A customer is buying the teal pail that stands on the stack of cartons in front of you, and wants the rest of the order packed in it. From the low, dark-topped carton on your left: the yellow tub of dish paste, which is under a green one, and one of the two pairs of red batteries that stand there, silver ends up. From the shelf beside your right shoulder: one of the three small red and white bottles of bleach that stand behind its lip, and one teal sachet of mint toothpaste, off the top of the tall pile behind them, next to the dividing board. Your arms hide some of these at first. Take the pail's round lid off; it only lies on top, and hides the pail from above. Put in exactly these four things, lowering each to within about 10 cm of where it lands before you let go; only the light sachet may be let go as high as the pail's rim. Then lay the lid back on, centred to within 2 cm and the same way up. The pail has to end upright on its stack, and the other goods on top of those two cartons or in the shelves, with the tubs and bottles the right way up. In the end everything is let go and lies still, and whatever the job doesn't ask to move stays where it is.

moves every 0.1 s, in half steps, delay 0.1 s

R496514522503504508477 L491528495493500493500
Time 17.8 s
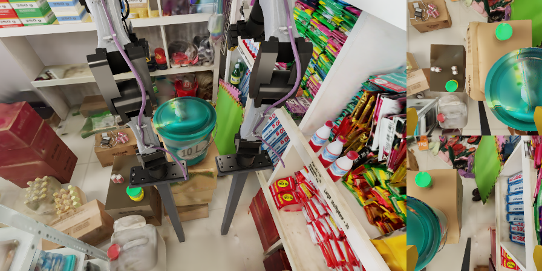C549 R539581420493586550599501514093 L440586405492590544599502515093

R494530547504506516477 L483556490487500485500
R491542569506508524487 L477582486480502478500
R488542584511510531500 L481588490481506474500
R487538590513512533500 L485584495485508471500
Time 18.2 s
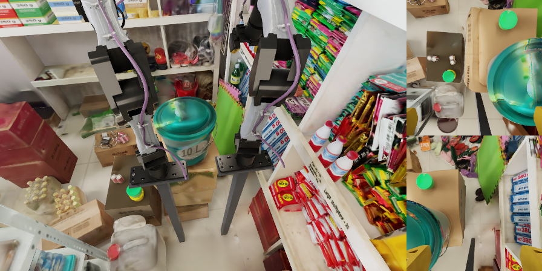C549 R539587425489587549599506512071 L436594402496594534598497519093

R485520572515510529500 L496558500492510477500
R485520574517510529500 L498554496496508474500
R485526576515510533500 L501560488495508470500
R486540584514512537500 L498574478493504465500
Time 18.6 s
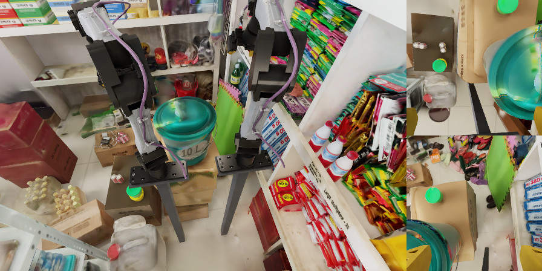C549 R538594434482583552598517507071 L433605400507596526597488520093

R488528567511510529500 L505554487495506472500
R488530565513510531500 L509552487499506470500
R486528568517510534500 L510554483501504466500
R489540569516510537500 L509564473498500462500
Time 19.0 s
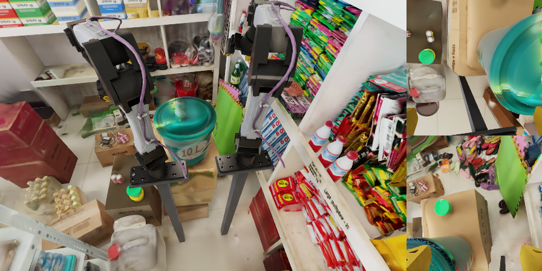C549 R536601443474579556596529503071 L431615396518596521595477522093

R489552571512508541500 L515568468500498456500
R487552572514508545500 L523562468504498455500
R488540563516508541500 L524550474508498459500
R485542556516506545500 L530546473510494457500
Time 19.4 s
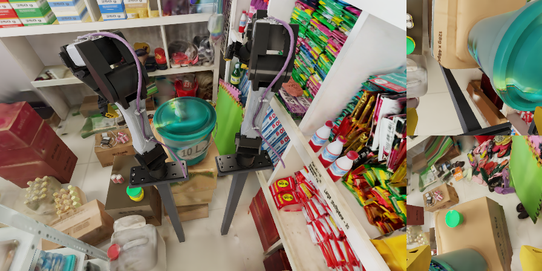C549 R536613451465573558589545497071 L430627390534592519588461528093

R485544554517506547500 L534546473514492452500
R488534543516504541500 L534534477512492459500
R485542536514504545500 L538532476516488456500
R483544528515502549500 L542530476520486454500
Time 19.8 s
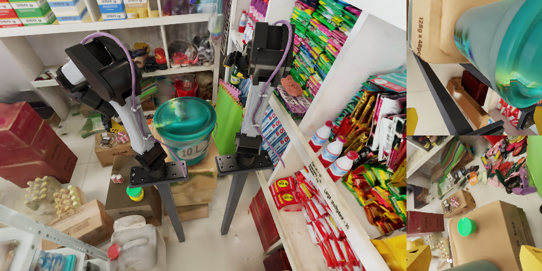C549 R534624456455565562579561494071 L432636384549584522578446532093

R486530523514500541500 L538520482518486460500
R487528513512498539500 L531536491515490468500
R487516507516498539500 L524546502516494478500
R486522499514496539500 L524560502514494479500
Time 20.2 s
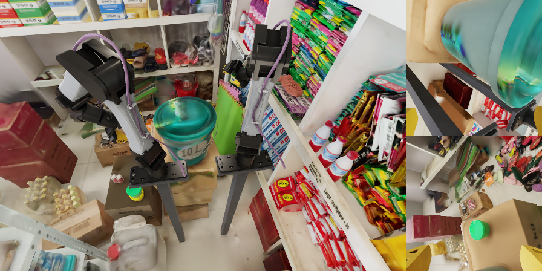C549 R533633457446554564567574493071 L435643379559575529567434535093

R482536482508494545500 L518562502512496483500
R477538470509492549500 L511556507513496489500
R481520474510492539500 L509536509511496493500
R478510464510490539500 L509514509509496493500
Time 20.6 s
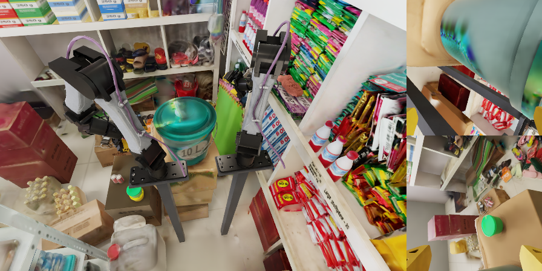C549 R531643452436544564550586492071 L437655379562572531563431534093

R478500458512488539500 L511496509509496491500
R477502454510488537500 L515488507507496487500
R474504440506486538500 L518486504507496485500
R472494434508484537500 L520486502505498485500
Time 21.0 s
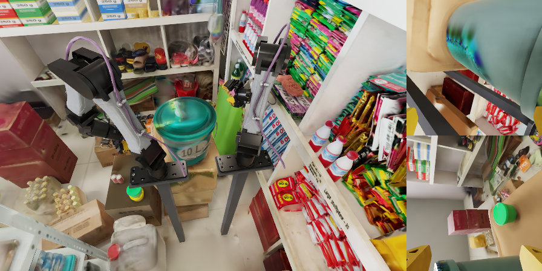C549 R528648444429532562535593492071 L436657379560573532565432533093

R473492428507484535500 L520486502505498485500
R475488432507482533500 L520486500503498486500
R478482442507484527500 L518488498501498488500
R479478452508484523500 L516490496499498488500
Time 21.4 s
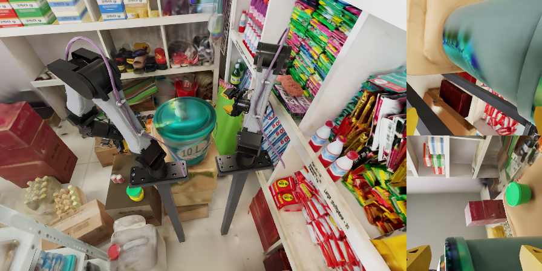C549 R525651433422521559519598491071 L436656380561571535564429531093

R482478458508486517500 L514492495497500492500
R486484463506486516500 L510496495
R489486467505488514500 L504498498
R494490476503490510500
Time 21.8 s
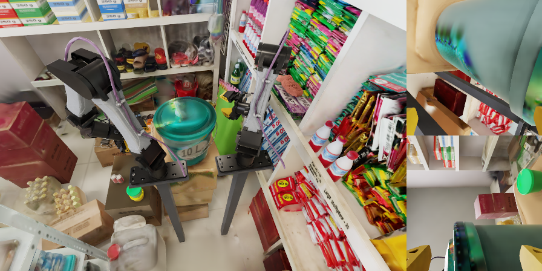C549 R523649427418514556512599493071 L438655380564568535560427532093

R492492477501492510500
R494492478503492510500
R492494475501492510500
R492494475501492510500
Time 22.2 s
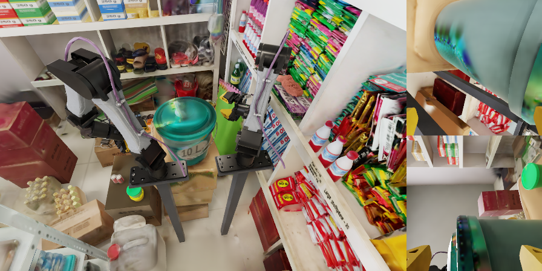C549 R522649424417511554509599494071 L438655380565568535560427532093

R492492477501492508500
R494492482501492506500
R497494486501494506500
R499494490500494504500
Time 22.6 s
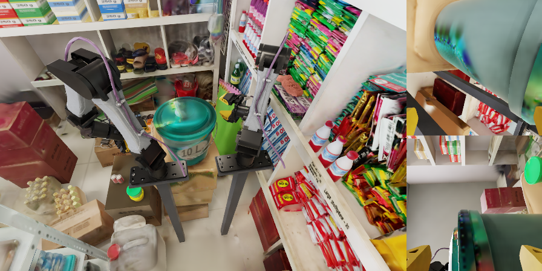C549 R521648422416509553507600493071 L438655380565568535560427532093

R499496490500496504500
R499498490500496504500
R497496490500496504500
R497498492
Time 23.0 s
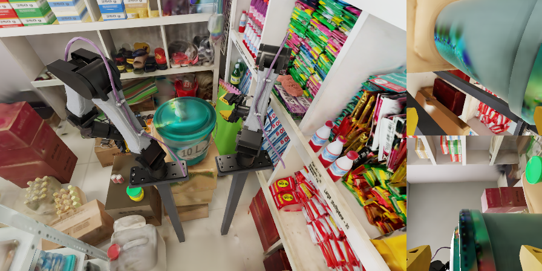C549 R521648422416509553507600494071 L438655380565568535560427532093

R497500494
hold
hold
hold
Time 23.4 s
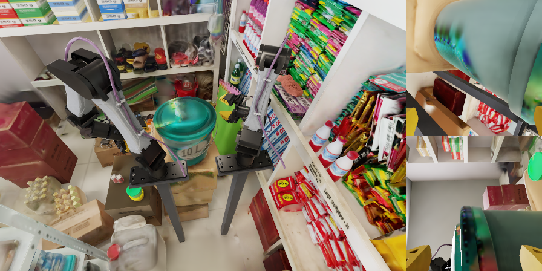C549 R521648421415508552505600494071 L438655380565568535560427532093

hold
R487498493500494500500 L498508500
R475498486500490500500 L498516500
R464496479500484500500 L498514498
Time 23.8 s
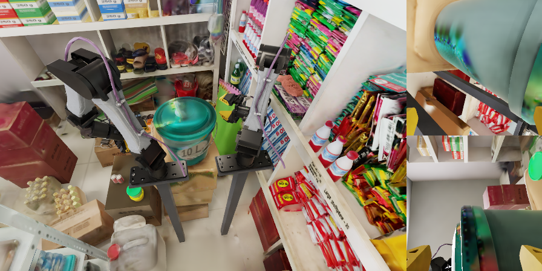C549 R521648421415507551505600494071 L438655380565568535560427532093

R458494478500482500500 L498514498
R466494483502486498500 L498512500
R479492492504490498500 L498512500
R490492497504496498500 L508512503500506502500
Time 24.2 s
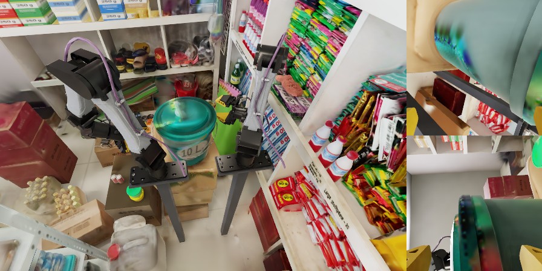C549 R516648418411507546504600492071 L438656380565568535560427532093

R492490501506496497500 L517510508500512502500
R494490501506496497500 L527508511500518500500
R494490501506496497500 L533508513500520500500
R494492501504496498500 L533508511500520500500
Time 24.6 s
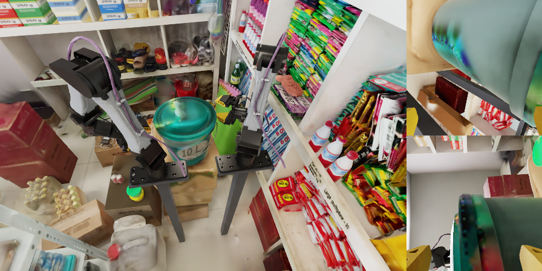C549 R516648418411507545505600493071 L440656381566568531562427529093

R496496500 L533506511500520500500
L535506509500520500500
L535506509500520500500
L524506504500514500500
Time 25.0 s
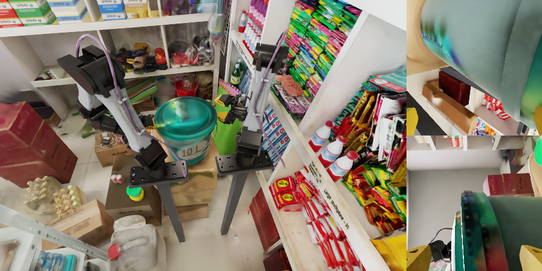C549 R515647417411508544505600494071 L445656383569568523565427521093

R500498504 L522506502500512500500
R500498504 L520506502500512500500
R500498504 L522506502500514500500
R500498504 L518506500500510500500
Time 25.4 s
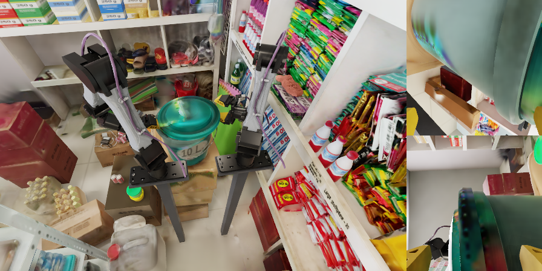C549 R515647417410508544505600493071 L448656384571568519566427517093

R500498504 L518506500500510500500
L518506500500510500500
L522506502500512500500
L518506500500510500500
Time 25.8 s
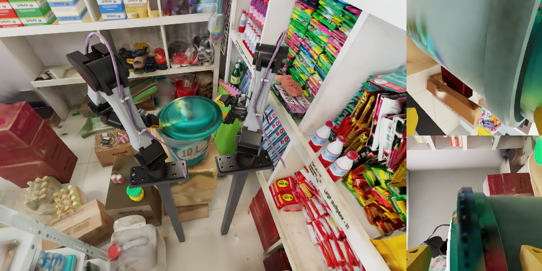C549 R515647418410508544505600494071 L451656385572568515567427514093

L512506499500506500500
L508506497
L506506497
L506506497
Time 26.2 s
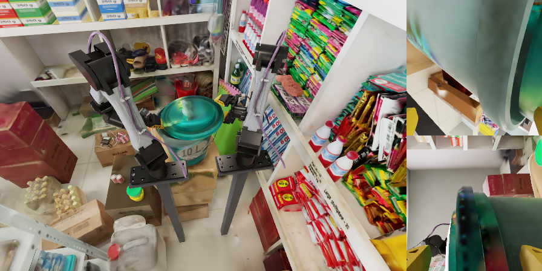C549 R515647418410508544506600495071 L452656385572568513567427512093

R502502500500500500460 L506506497
R502502500500500500460 L504504500
R500502500500500500460
R500506496496502500468
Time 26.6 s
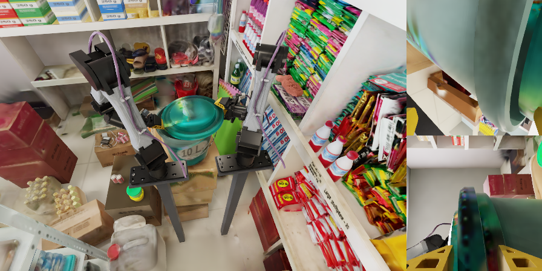C549 R515646418410506543506600497028 L453657384572568513567427512093

R502510496492504501477 L500504500
R502514496488504501478 L500504500
R502514496488504501478 L498504500
R500514496490504501490
R502512496490504501490
R502512496490504501490
R502510498492504501490
R500510498492504501490
R500510498492504501490
R502510498492504501490
R502510498492504501490
R500510498492504501490
R500490498492504501490 L484502496500492502500
R500472498492504501490 L469502491500482502500
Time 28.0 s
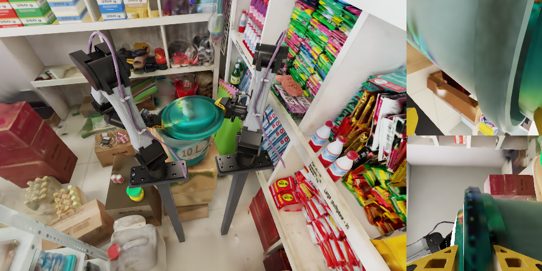C549 R515645418410506543506600500023 L453657384572568513567426512093

R502446498492504501490 L444506485498468504500
R502428500492502501490 L424510481499458508500
R501418512494504503490 L422516481495460515500
R498412520 L428522481490464519500
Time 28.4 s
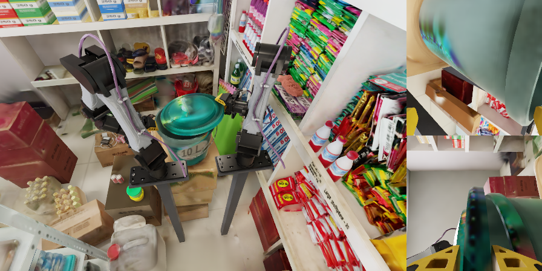C549 R515638418411508546507600496021 L445658383567570524566428522093

R498426524497502506490 L444520485490474519500
R497430551501504506490 L443522487488476521500
R499432572505508506490 L441524490488474525500
R500428586509512505490 L437524490489474527500
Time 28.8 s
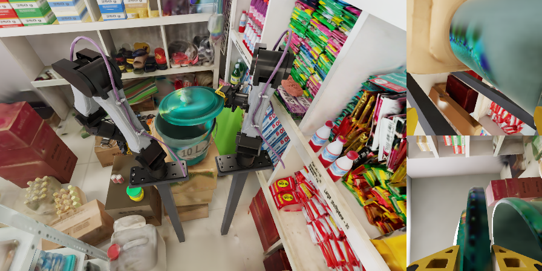C549 R515630421413510548505599490021 L437663380558576529568435534093

R503432596515516505490 L435524490489474529500
R504438602515518505490 L431522491489474531500
R502442608516518504490 L427522491489474533500
R503436612520520504490 L425520491489474535500
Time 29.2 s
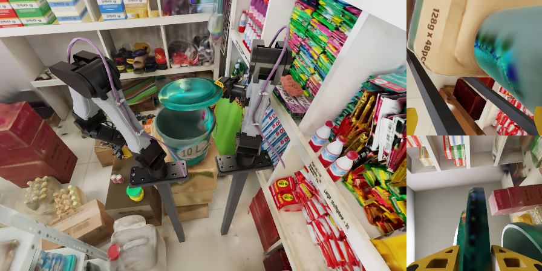C549 R515627436418511556502599485021 L430670378545585528570447547093

R503432612524520504490 L421520492491472535500
R503430610525520506490 L419520492491472537500
R503428610525520506490 L417518492491472537500
R503426610525520506490 L417518492490472537500
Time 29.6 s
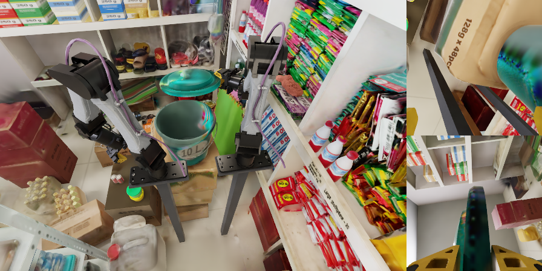C549 R515626449423511563500599484021 L424674377533591527571458556093

R503424610525522506490 L415520492490472537500
R502426608525522506490 L415524490490470537500
R502430608523522506490 L412528488490470537500
R502434600521520506490 L418530486489470535500
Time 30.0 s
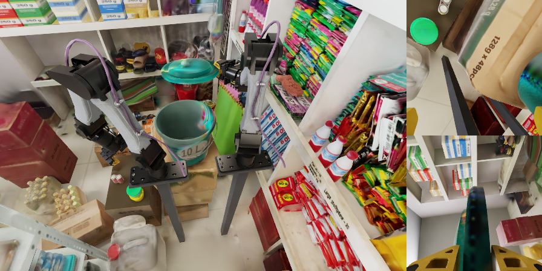C549 R515622464430508571499599487021 L416679376516596525570471566093

R502436586519518506490 L416542486487470535500
R501436574519514506490 L410552487488468537500
R500438560519512506490 L413552490490470537500
R498440544521506506490 L417558494491474535500
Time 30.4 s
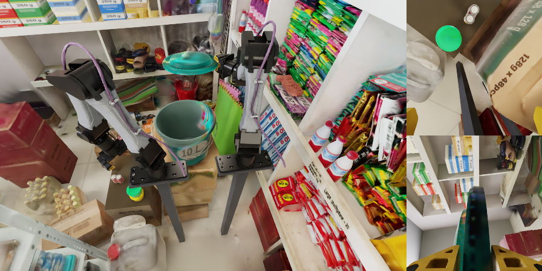C549 R516621475437508577497599487021 L409687374502598519564484575093

R497440528521502506490 L420562500493476535500
R496440520523500506490 L420570502495478535500
R496436518522498504490 L426544505499482530500
R494434517524498504490 L423542515501486530500
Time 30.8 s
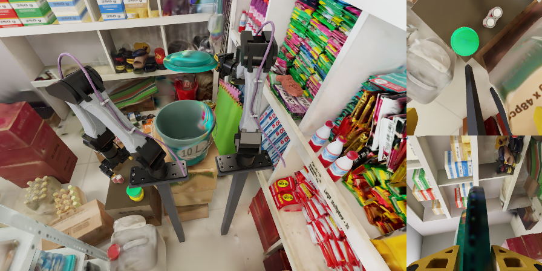C549 R516622478439510579496599485021 L406702371494599511557494582093

R494434517524498504490 L420548522503488530500
R493440513524498504490 L424566521503488528500
R495452507522498502490 L439548516502490524500
R496462504518498502490 L443546517504490522500
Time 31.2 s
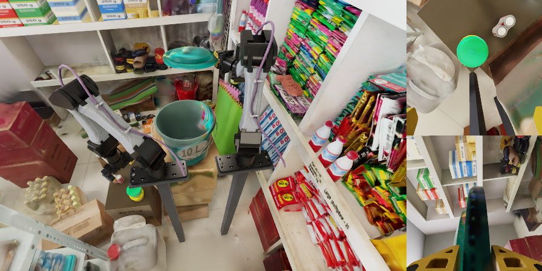C549 R516618480439506579495599488021 L402712372489599510555498584093

R500472502514498501490 L440550522504492522500
R500478502512500501490 L442570524504492520500
R500486500508500499490 L452550519504494518500
R500494498 L455550516504494518500
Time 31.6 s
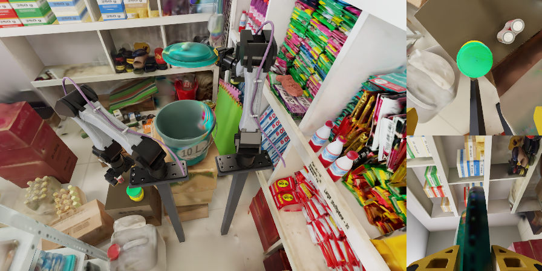C549 R516614480439501579494600495021 L400723373486599510554499584093

L452554519504494518500
L452572521504494518500
R500504498 L458550518504494516500
R500504498 L459546516503494514500
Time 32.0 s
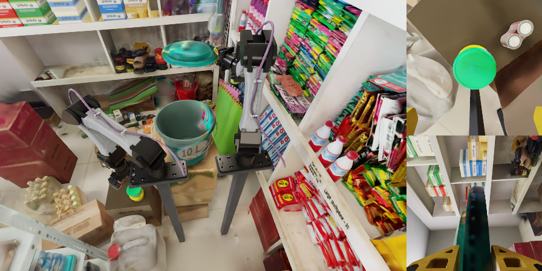C549 R516613480439499579494600496021 L400734374485598510553500585093

R500504498 L455544516503494514500
R500504498 L454550519503494514500
R500504498 L463544514501494512500
R500504498 L469532511501494512500
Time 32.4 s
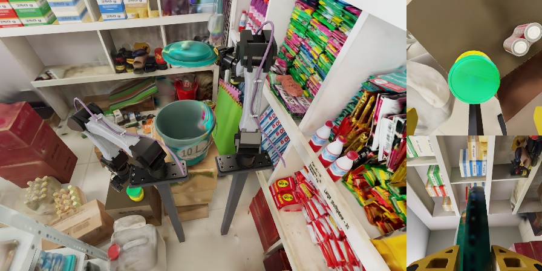C549 R516613480439499579494600496021 L399743375484598510553500585093

R500504498 L467524511501494512500
R500504498 L465518509503496512500
R500504498 L463514510503496512500
R500504498 L463512510503496512500
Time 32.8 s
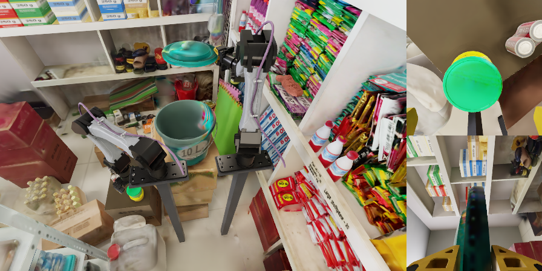C549 R516613480439499579494600496021 L399748376484598510553500585093

R500504498 L465512509503496512500
R500504500 L465514509501496512500
R500504500 L467512509501496512500
R500504500 L467506509501496512500
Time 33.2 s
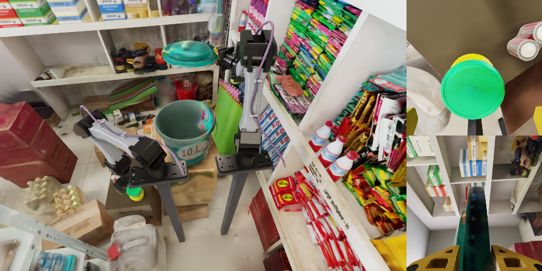C549 R516613480439499579494600496021 L399751376483598510553500585093

R500504498 L467498509501494510500
R500504498 L467496507503494510500
R500504500 L465494507503494510500
R500504500 L467494507501496510500
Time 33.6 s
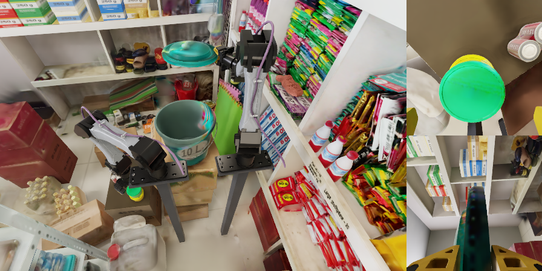C549 R516613480439499579494600496021 L399752376483598510552500585093

L471496507501496510500
L478496504501496508500
L486496501
L494498499
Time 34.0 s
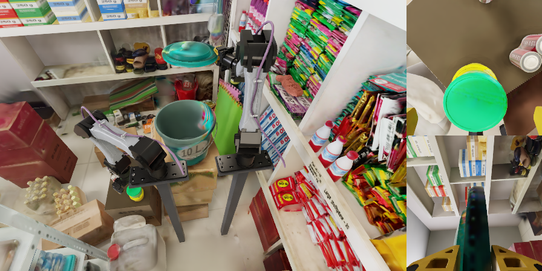C549 R516613480439500579494600496021 L395752377479597511551502586093

hold
hold
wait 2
L494518505502502502500
L487536509504502504500
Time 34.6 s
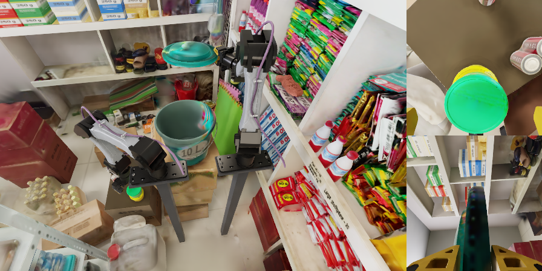C549 R516614480439500579494600496021 L395752377478597511551502586093

L485554509505502506500
L493560507504502504500
L504556500
L510552497
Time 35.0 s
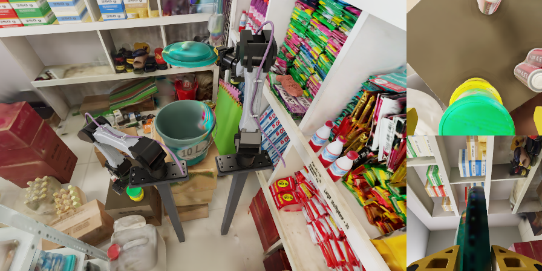C549 R515614480439500579494600496021 L392760379475596513551502586093

L519540490500502498500
L525530488498502496500
L529520485497502494500
L521514490
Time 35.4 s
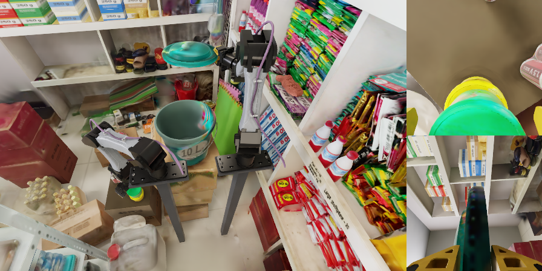C549 R515614480439500579494600496021 L394766378475596512551502586093

L519512490
L519512490498502496500
L521514488
L523514488497502494500
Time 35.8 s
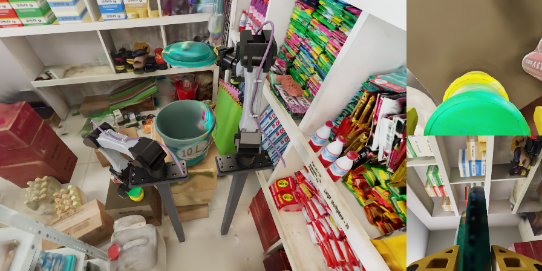C549 R515614480439500579494600496021 L396767377477597511551502586093

L525516488497502494500
L519512490
L515510492
L512506495
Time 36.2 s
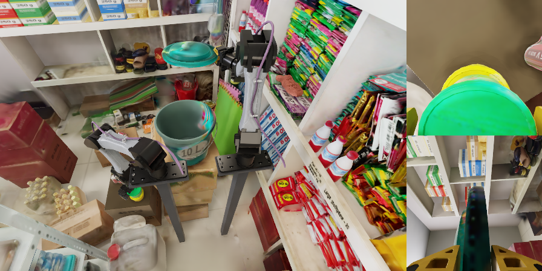C549 R515614480439500579494600496021 L398768375478597511551502586093

L510506495
L510506495
L510506495
L508504497
L504502500
hold
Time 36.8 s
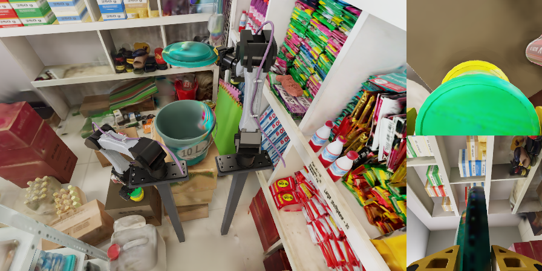C549 R515614480439500579494600496021 L399769375479597510551502586093

hold
L502500500500500498460
L502502500500500498460
L502500500500500498460
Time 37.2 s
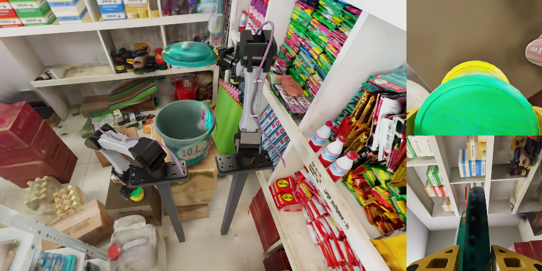C549 R515614480439500579494600496021 L399769375479597510551502586082

L502500500500500498460
L502500500500500498460
L500474498
L498448498
L468438497500494500490
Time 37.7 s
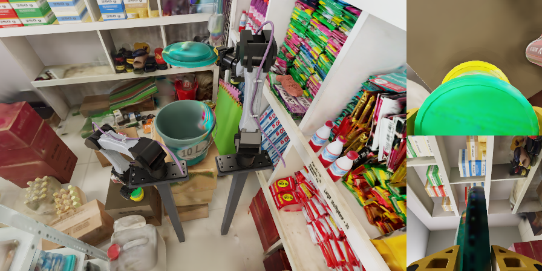C549 R515614480439500579494600496021 L400768374479597510551502586082

L424436503502490504490
L393444512505488510490
L373452516505486510490
L377462514505488508490
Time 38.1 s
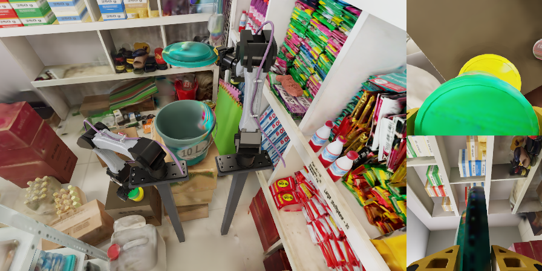C549 R515614480439500579494600496021 L395763371481598507545502589082

L384472507502486504490
L422476503500490500490
L430490501500490498490
L428506501500490498490
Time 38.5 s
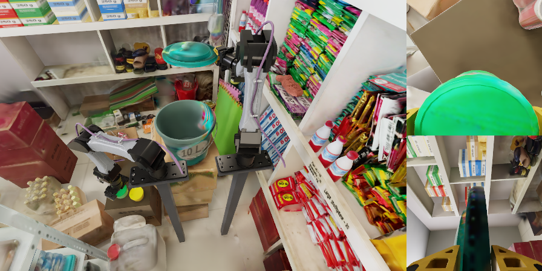C549 R515614480439500579494600496021 L380762371477597507539502592082

L436508502500492500490
L459530496500492500490
L499552490499494494490
L521570490497496490490
